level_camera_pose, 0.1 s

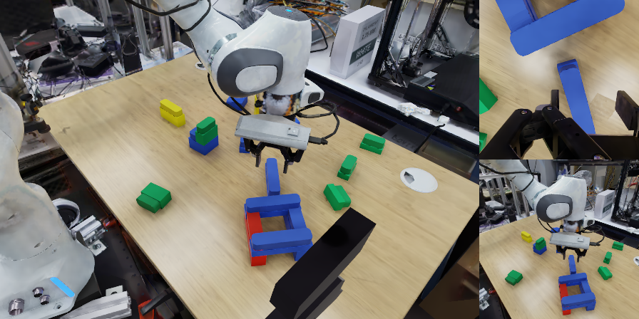R 76 511 539, -1 100 1, -95 -2 30, 61. Camera 624, 0 68 74, 100 0 0
R519628385499600501405498530061

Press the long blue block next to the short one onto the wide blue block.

R522633393499600500400499509061
